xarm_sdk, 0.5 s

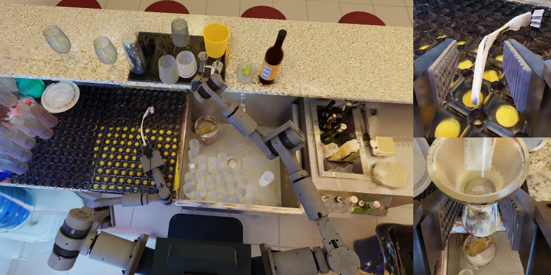R 682 28 713, 74 -4 -67, -6 -100 0, 32. L 482 338 422, 83 48 -29, 50 -87 1, 35. Camera 20 -3 1602, 39 2 -92, 7 -100 1
right.set_servo_cartesian([682.4, 28.3, 712.6, -179.9, -47.8, -3.3])
right.set_gripper_position(334)
left.set_servo_cartesian([481.7, 337.8, 421.6, 178.6, -73.1, 31.4])
left.set_gripper_position(370)

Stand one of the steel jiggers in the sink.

right.set_servo_cartesian([675.6, 53.7, 725.1, -183.4, -57.5, 2.5])
right.set_gripper_position(269)
left.set_servo_cartesian([481.6, 337.7, 421.6, 178.5, -73.1, 31.4])
left.set_gripper_position(376)
